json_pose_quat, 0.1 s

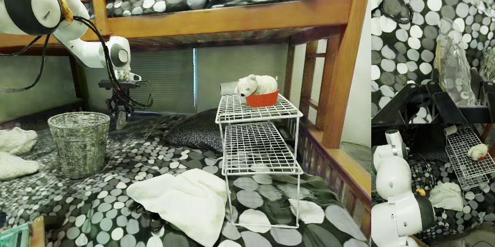R 459 449 292, -11 -4 -99, -83 55 7, 44. Camera 220 -480 544, 50 81 -30, 84 -54 -4
{"arm": {"position": [0.459, 0.449, 0.292], "rotation": [0.060, 0.475, -0.878, -0.007], "gripper": 0.044}}

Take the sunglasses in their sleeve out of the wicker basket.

{"arm": {"position": [0.475, 0.431, 0.213], "rotation": [0.122, 0.401, -0.908, -0.005], "gripper": 0.005}}
